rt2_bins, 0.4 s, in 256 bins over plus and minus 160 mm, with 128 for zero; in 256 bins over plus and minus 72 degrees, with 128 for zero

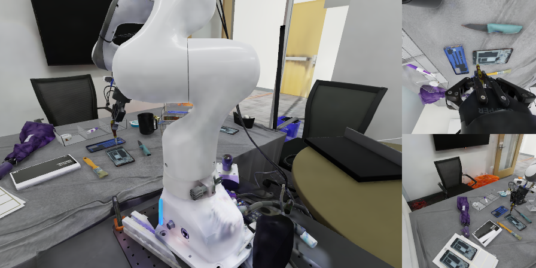R 580 -15 116, 2 37 -93, -99 12 2, 18. Camera -315 224 433, 72 -58 -38, -63 -78 0

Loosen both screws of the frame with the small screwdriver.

0 128 128 127 128 128 128 255
